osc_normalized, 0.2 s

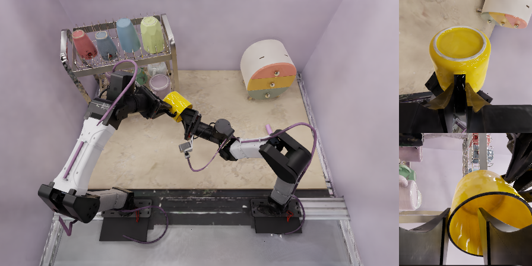R 315 87 252, 34 93 14, -23 -6 97, 36. L 292 127 316, 59 -49 -64, 37 -53 76, 13. Camera -169 15 954, 49 -1 -87, 0 -100 1

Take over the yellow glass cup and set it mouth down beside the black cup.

[-0.121, -0.167, -0.045, 0.003, 0.010, 0.004, 0.20, 0.063, 0.074, 0.001, 0.066, -0.082, -0.010, 1.00]
